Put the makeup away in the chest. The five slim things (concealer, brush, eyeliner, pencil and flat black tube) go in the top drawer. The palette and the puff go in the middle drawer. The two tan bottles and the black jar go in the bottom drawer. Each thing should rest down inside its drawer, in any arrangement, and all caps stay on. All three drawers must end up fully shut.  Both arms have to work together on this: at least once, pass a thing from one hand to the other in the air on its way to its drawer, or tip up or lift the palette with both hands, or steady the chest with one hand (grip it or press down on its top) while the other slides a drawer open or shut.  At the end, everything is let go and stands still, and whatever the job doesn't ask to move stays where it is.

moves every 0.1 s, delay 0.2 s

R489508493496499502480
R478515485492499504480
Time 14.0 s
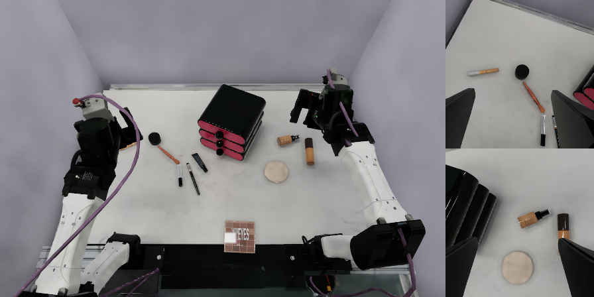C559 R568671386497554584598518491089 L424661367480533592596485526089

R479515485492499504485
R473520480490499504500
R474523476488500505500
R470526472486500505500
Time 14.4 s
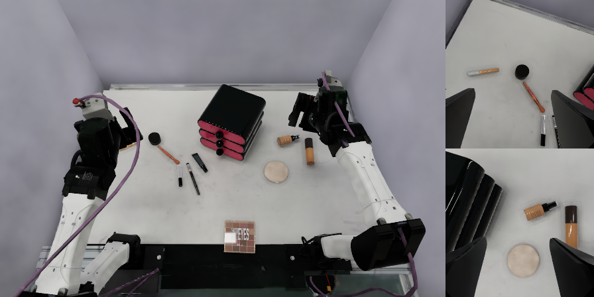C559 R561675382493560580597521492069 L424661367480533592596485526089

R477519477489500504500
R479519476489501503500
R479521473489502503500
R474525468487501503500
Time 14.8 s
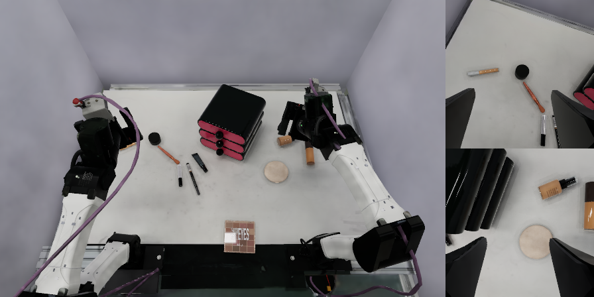C559 R554680377489567574597524492069 L424661367480533592596485526089

R479520473489501502500
R482517472489502501500
R482517471489502501500
R477521465487501500500
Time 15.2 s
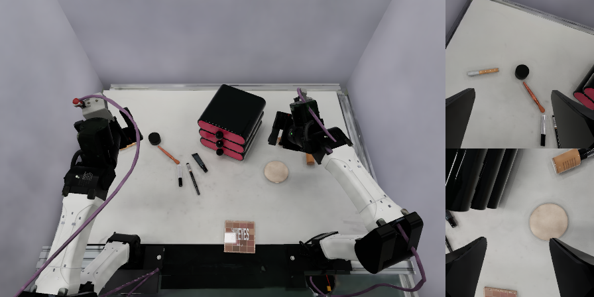C559 R547686369486574566596526491069 L424661367480533592596485526089

R483519471489501500500
R485519470489502499500
R486520468488502498500
R481523462487501497500
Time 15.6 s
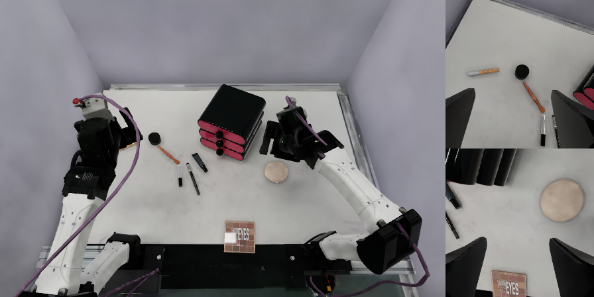C559 R540690361484580558596526490069 L424661367480533592596485526089

R486520469489501497500
R489521468489502496500
R490522467489502496500
R485523460488501495500
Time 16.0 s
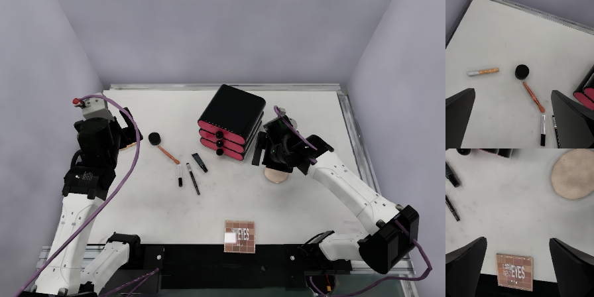C559 R533695352483585550596525490069 L424661367480533592596485526089

R489520468490501495500
R491519468490502494500
R493520467490502494500
R490522459489501493500
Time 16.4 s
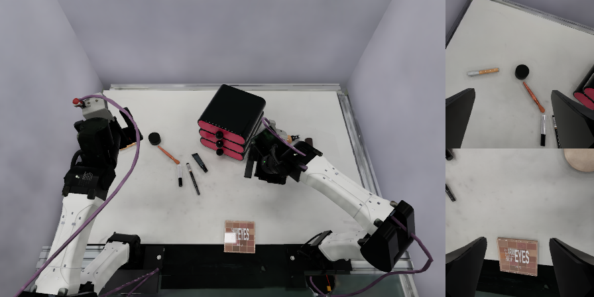C559 R527700341484590540597522490069 L424661367480533592596485526089

R494519467491501494500
R495518466492502493500
R496518465492502493500
R493520457491500492500
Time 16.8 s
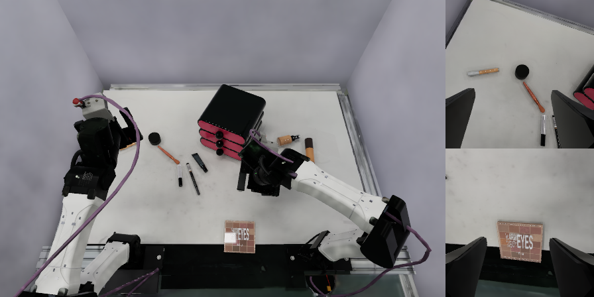C559 R522704332486593532598519490069 L424661367480533592596485526089

R497517466493501492500
R498517466494502492500
R499517464494502492500
R497519457493500491500
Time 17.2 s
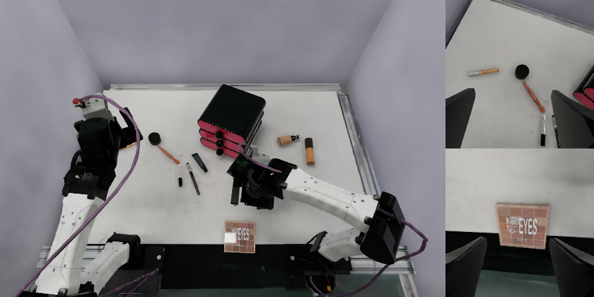C559 R518708321488596526599515492069 L424661367480533592596485526089

R500516467495501492500
R502516467495501492500
R502516465496501492500
R500519456495500491500
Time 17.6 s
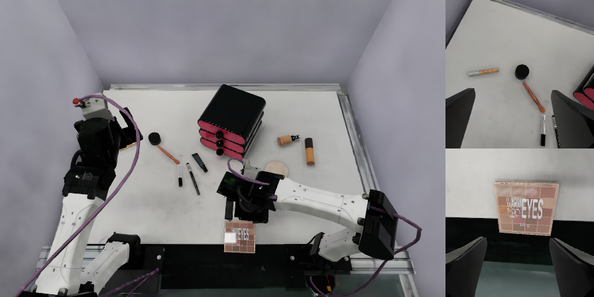C559 R515712312491597522599511494069 L424661367480533592596485526089

R503516466496500492500
R505517466496501492500
R506517466496502493500
R505519460496500493500
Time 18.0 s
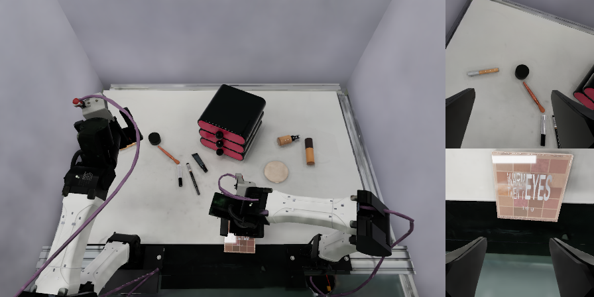C559 R512716300494598518600507496069 L424661367480533592596485526089

R505518465497500493500
R505519476498502495500
R505519484499503496500
R505521488499502496500
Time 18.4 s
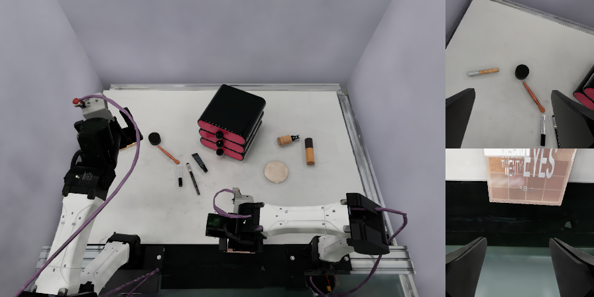C559 R512720291498599515600503499069 L424661367480533592596485526089

R505519489499501496500
R504516490499501497500
R504513491
R505512491
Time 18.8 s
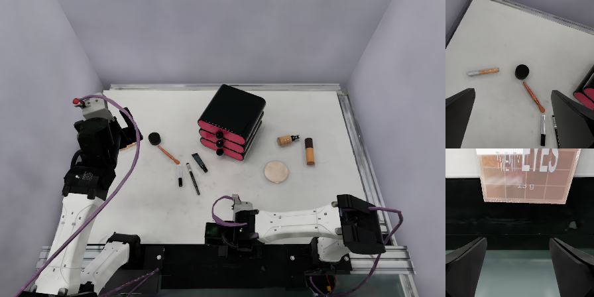C559 R512725289499599515600501497069 L424661367480533592596485526089

R505512491
R506513491499500497500
R506511492499500497500
R506508494499500497500
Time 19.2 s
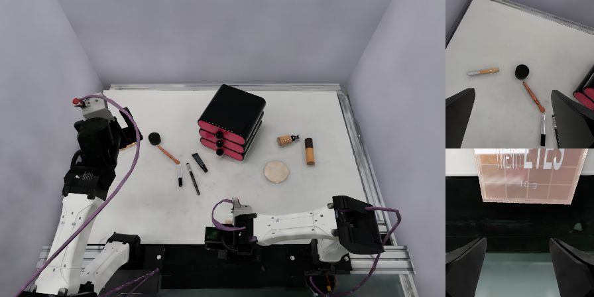C559 R511728287499599514600502497069 L424661367480533592596485526089

R507506495500500497500
R507505496500500496500
R508505496500500496500
R508504497500500496500
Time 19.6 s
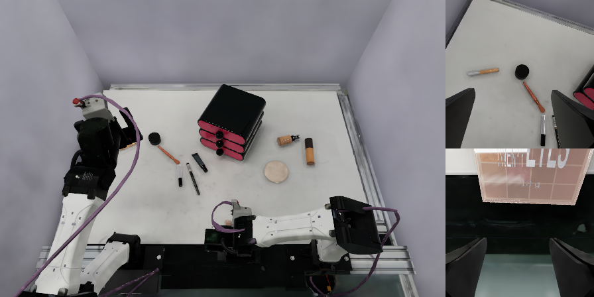C559 R511729286498599514600502497069 L424661367480533592596485526089

R508503497500500496500
R508503497500500496500
R508503497500500496500
R508503497500500496500
R508503497500500496500
R507503497500500497500
R506502498
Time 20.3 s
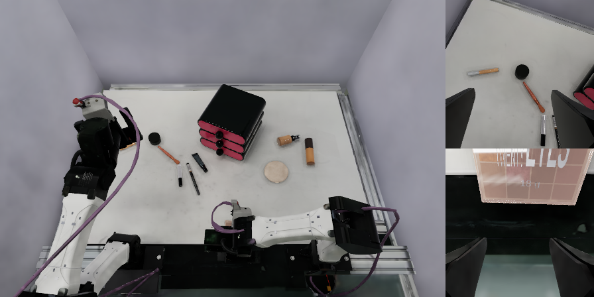C559 R511730286499599514600502497069 L424661367480533592596485526089

R506502499
R505501499
R505501499
R505501500
R505501500
R505501500
R504500500
R504500500
R504500500
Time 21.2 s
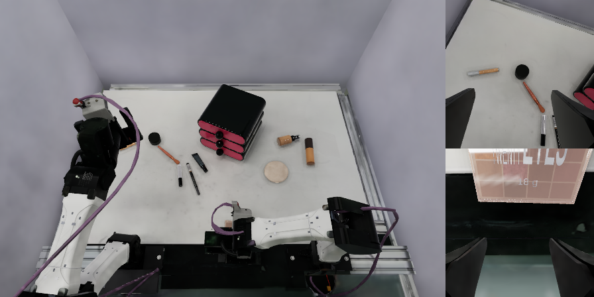C559 R512730286500599514600501497069 L424661367480533592596485526089

R504500500
R504500500
R504500500
R504500500
R503499500
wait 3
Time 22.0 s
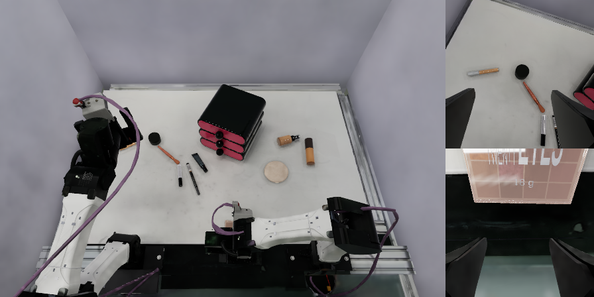C559 R513730285501599514600499497069 L424661367480533592596485526089

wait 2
R500501499
R502504499
R503506498500499500500
R502507498
R499506498
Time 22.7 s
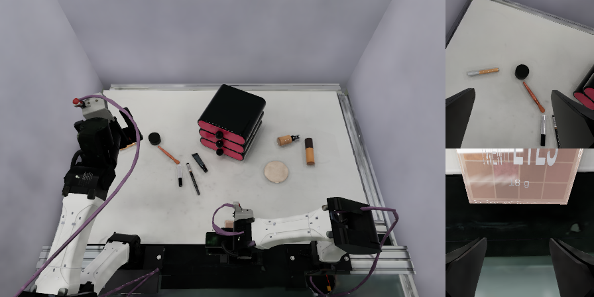C559 R515732285504599514600497497069 L424661367480533592596485526089

R497507499
R496508499500499502500
R495507499
R494509499
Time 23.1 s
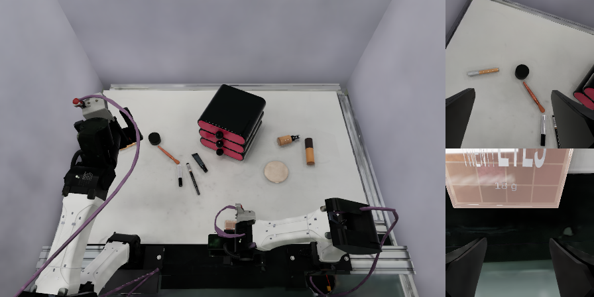C559 R517734285504599514600496498069 L424661367480533592596485526089

R495511499
R495510500
R494511500
R494512500
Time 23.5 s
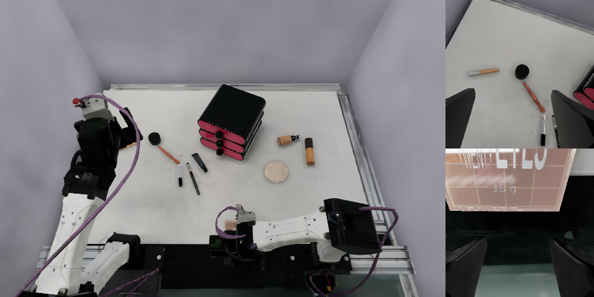C559 R517736285504599514600496498069 L424661367480533592596485526089

R494512500
R495512500
R494512500
R494511500
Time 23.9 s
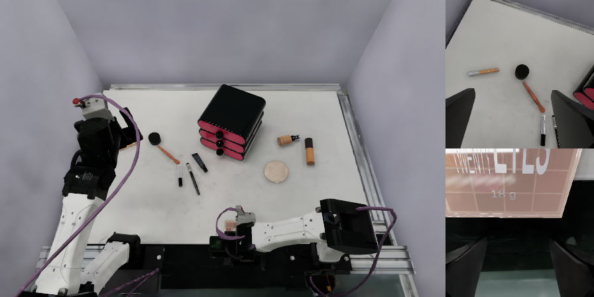C559 R517738285504599514600496498069 L424661367480533592596485526089

R494511500
R500500500500500500500
R500500500
R500499500
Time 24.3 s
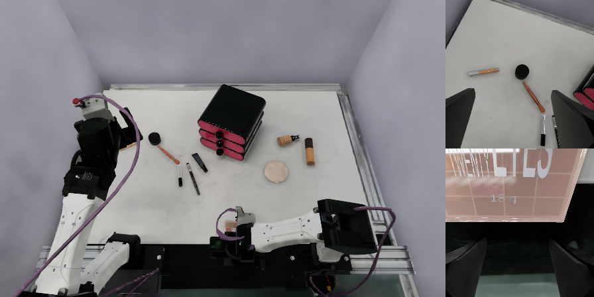C559 R517739285504599514600496498068 L424661367480533592596485526089

hold
R496499505500500502500
R493499509
R491498514500501503500
R489498518500501504500
R488498525501504504500
R486498529501506504500
R486498534501509504500
R486498537501510504500
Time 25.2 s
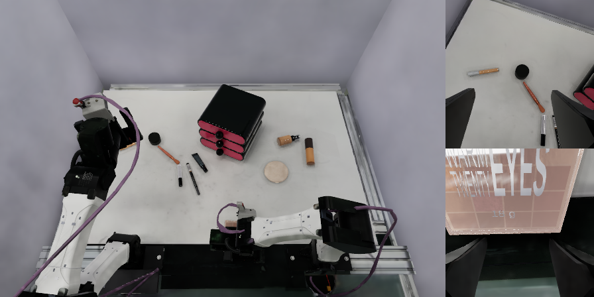C559 R517739290504599513600497493068 L424661367480533592596485526089

R487499539501510503500
R488499540501510503500
R490499540502510502500
R491499540502510502500
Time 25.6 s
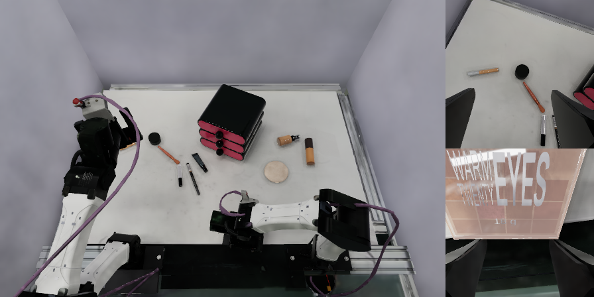C559 R516739301505599512598497478068 L424661367480533592596485526089

R492499537502508502500
R494499534502507502500
R496499531503506502500
R496500529503506502500
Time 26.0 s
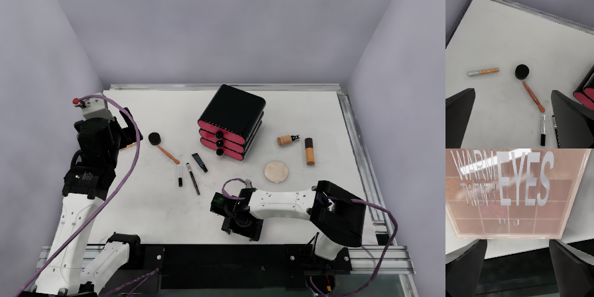C559 R516739310506599511595498468068 L424661367480533592596485526089

R496500525503504501500
R495500522503501501500
R494500517503500501500
R494499514503499501500
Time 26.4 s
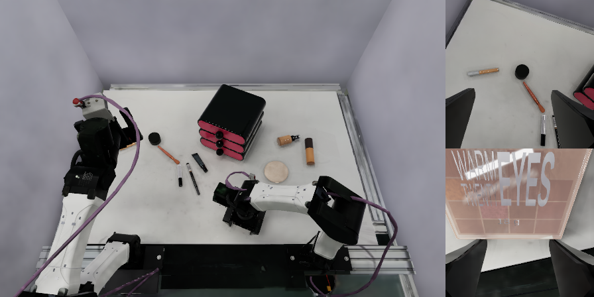C559 R516739314506599510593498463068 L424661367480533592596485526089

R491495506503499502500
R489492500503499502500
R489491498503499501500
R487480494503500501500
R487470492503501502500
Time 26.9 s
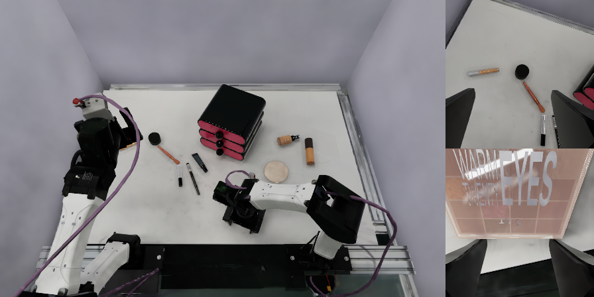C559 R516738313507599510593497464068 L424661367480533592596485526089

R489473496503501502500
R493479501503501502500
R496488504503502501500
R497493505
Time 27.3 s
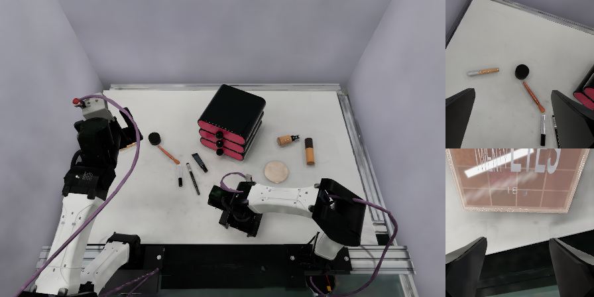C559 R514733310506599511594498465068 L424661367480533592596485526089

R495493506503501502500
R494493506503500502500
R494493507503500502500
R494493507503500502500
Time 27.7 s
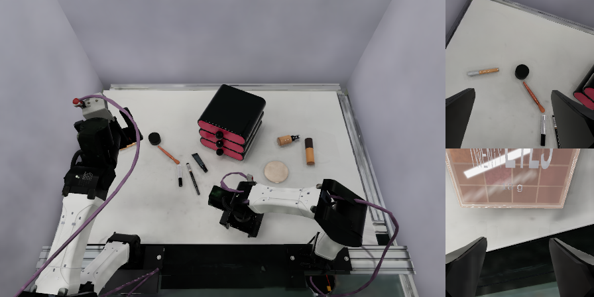C559 R514733310507599510593497464068 L424661367480533592596485526089

R494493507503500502500
R493493507503500503500
R493493507503500503500
R494494506503500503500
R494494506503500502500
R494494506503500502500
R494494506503500502500
R495495506503500502500
R495495505502500502500
R496495504
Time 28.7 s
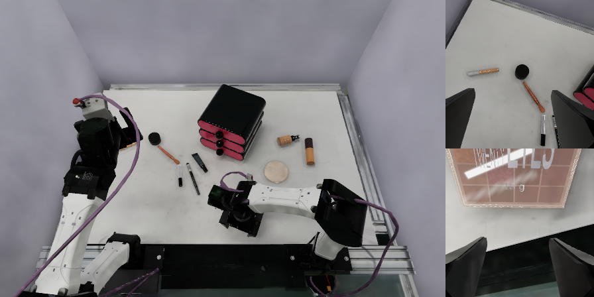C559 R514732310507599511593497464068 L424661367480533592596485526089

R496496504
R496496504
R496496504
R496496504
R497496503
R497497503
R498497503
R498497503
R502493510500499502514 L513509502498504502460
R506489516498497502514 L525517504496509504460
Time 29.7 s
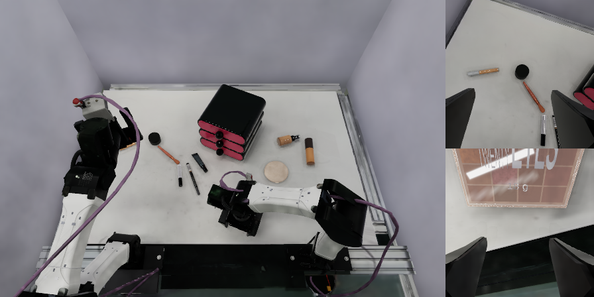C559 R513732311506599512593498464070 L424661367480533592596485526083

R506489516498497502510 L524518504495509504460
R509493519496495502500 L525522504495509506460
R511498517494492503500 L526522503495509507460
R515502519493491503500 L533525502495511509471
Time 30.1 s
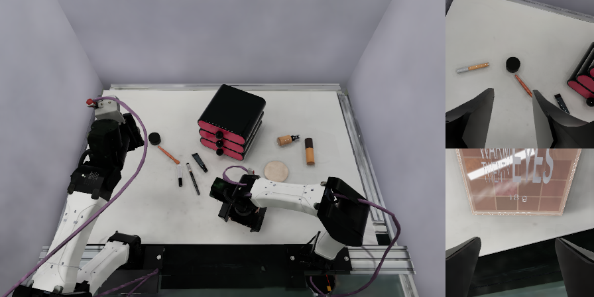C559 R515730316506599511593499464082 L432666367489537592598488517029

R511502515494492503500 L526518503497509507491
R510504511494490505500 L523517502498508508500
R509505509493488506500 L523517501499508508500
R512507511492487507500 L531520500499511509500
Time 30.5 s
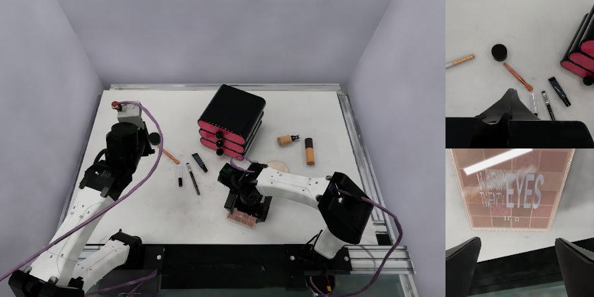C559 R520730322505600507595498468082 L442673366499543590600494504000

R510507510494490506500 L525517500499509508500
R509506506494488508500 L523517499499508508500
R507506504494486509500 L524516498500508509500
R508505505493484511500 L531520496500511510500
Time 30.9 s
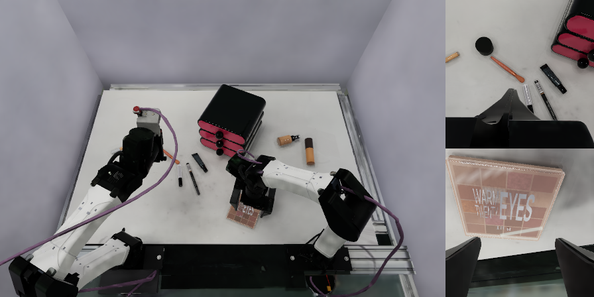C559 R524730326501600502597500475082 L452680364507547588600501492000

R506504505495488510500 L525517497500509508500
R503502503496487511500 L522517496501508508500
R502501500496485512500 L523515495502508508500
R502499501496484513500 L530519492502511509500
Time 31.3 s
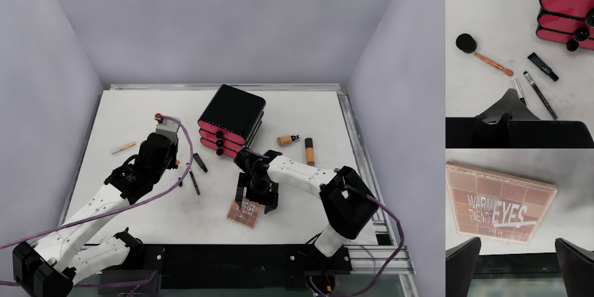C559 R527730328494600496599505487082 L462687361515550585597508478000

R501499502497487512500 L525516494502509508500
R500499501498486512500 L523516493502508508500
R499498499499485514500 L523515492503508508500
R499497499499484515500 L529518489503510509500
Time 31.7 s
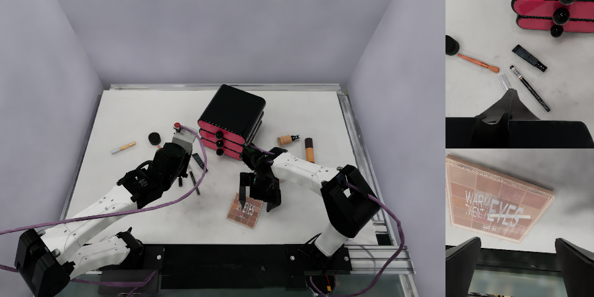C559 R528730328487599492599513498082 L472693357522553582593515466000

R499497500499488513500 L523516491503509507500
R497496501500487514500 L522516490504508507500
R497496500500486515500 L522515489504509507500
R497495500500485516500 L528518485505511508500
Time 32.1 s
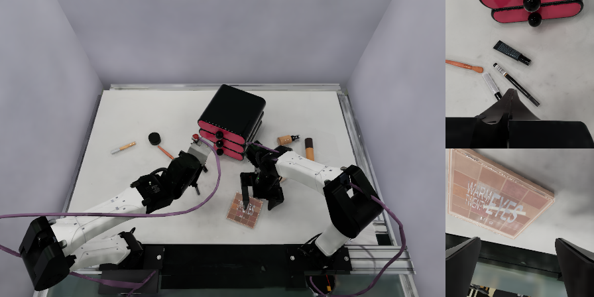C559 R529729328481598489598520507082 L479698352528555579587520455000

R497497500500488514500 L523515488504509506500
R496497499501487515500 L521515487505508506500
R496497499501487516500 L522514486505508505500
R496496500502486517500 L526517482506510506500
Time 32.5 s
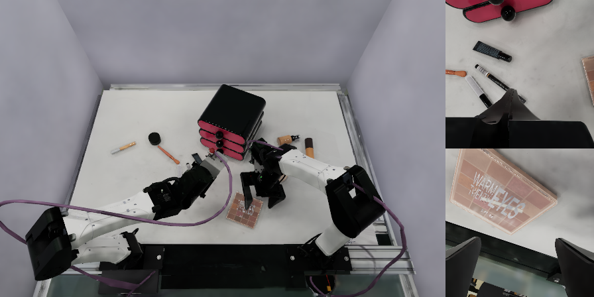C559 R530728329474596487594528517082 L488704346534556575579526445000

R495496501502488515500 L521515485505508505500
R495496500503487516500 L519514485505508505500
R495496500503487517500 L520512484506508504500
R495495500503486518500 L524515479507511504500
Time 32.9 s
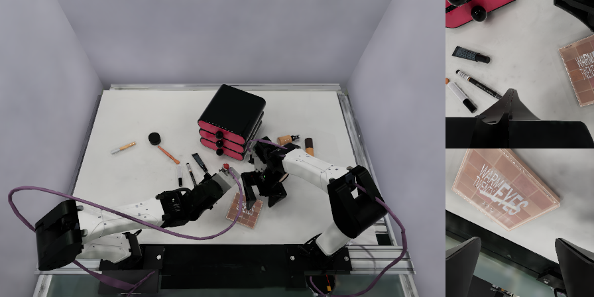C559 R530727329467593484589536527082 L496710339540557572570531436000

R495496501503489516500 L519514482506509504500
R494496501504488516500 L518514482506508503500
R494496500504488517500 L519512482506508502500
R494495501505486519500 L523515476507510502500
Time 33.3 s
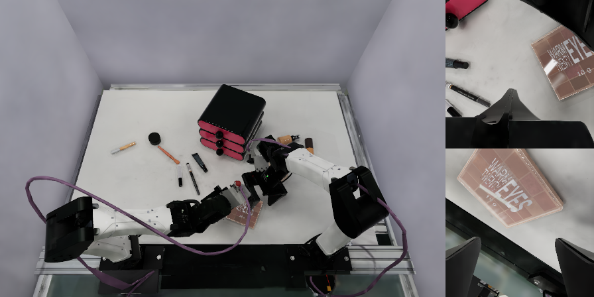C559 R531726329460590482582544536082 L502716331547557567560536428000

R494496501504489517500 L518512480506508502500
R493496501505489517500 L516512480506508501500
R493496500505488518500 L516511479506508500500
R494495500506487519500 L518515474506510500500
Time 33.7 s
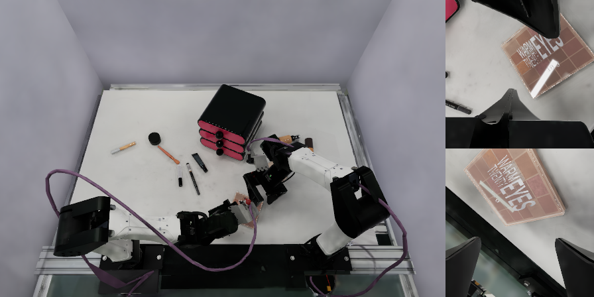C559 R531725329453586480574550545082 L509721322553557563550539423000

R494495501505490517500 L515513478505508501500
R493496501506489518500 L512516482505507500500
R492496501506489518500 L510516487505504499500
R493496501506490519500 L508519488505504499500
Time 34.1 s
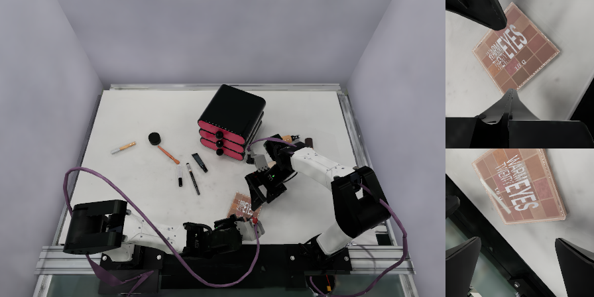C559 R531725329447582479563556554082 L514727313560556557539542418000

R493495502506491518500 L507518488505504499500
R493496501505493515500 L506509493504502498500
R492495502507490518500 L504501499504500497500
R492495502509488522500 L502496504504499497500
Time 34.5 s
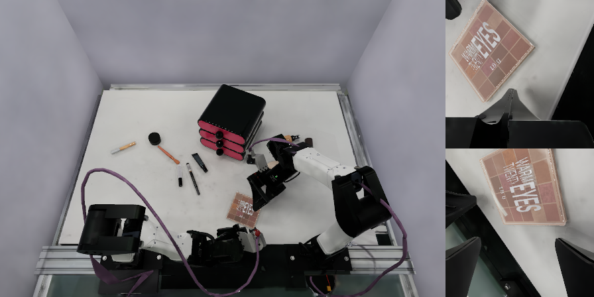C559 R531724330441578478554558561082 L516734308562556555534543417000

R493495503511486527500 L501496505504498498500
R492495503513485529500 L499498504503498499500
R491494503515485530500 L498499504503498500500
R490494503516485531500 L498499504503498500500
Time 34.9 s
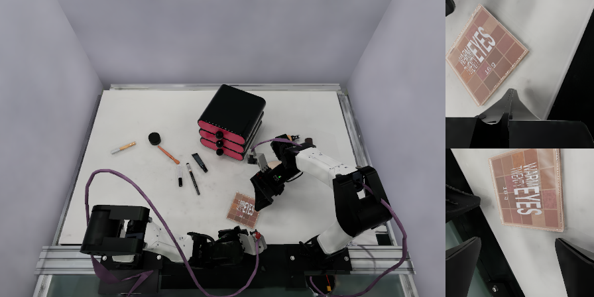C559 R532724331432570477537560571082 L516733309563555555535543417000

R490495504517487531500 L498499504503498500500
R490495505517488531500 L498499504503498500500
R490499504515490527500 L498499504503499500500
R490502503512493523500 L498499504503499500500
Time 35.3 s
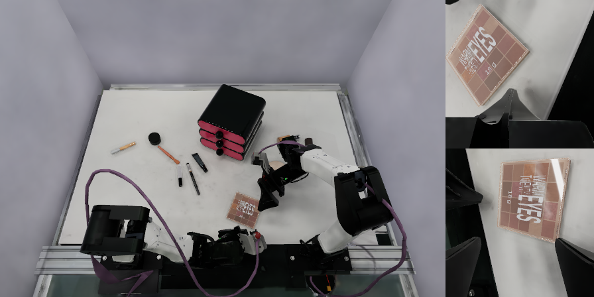C559 R532723331423559477519555581082 L516733309563555555535543417000

R491505502509495519500 L498500503
R492506502507496517500 L498500503
R492506504506497516500 L498500503
R493504503505498515500 L497501503
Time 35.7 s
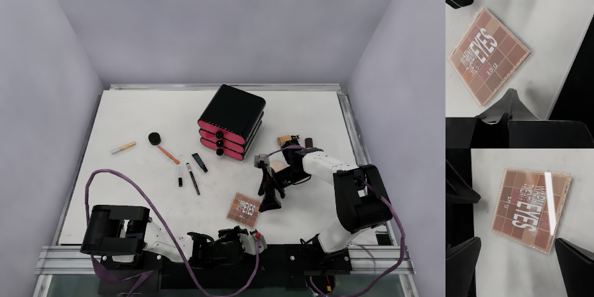C559 R531726332417551477506548588082 L517732309563554556536544417000

R493502501503499513500 L497501503
R494499501502499511500 L498501502
R494497500501500510500 L498501502
R494497500500500509500 L498501502
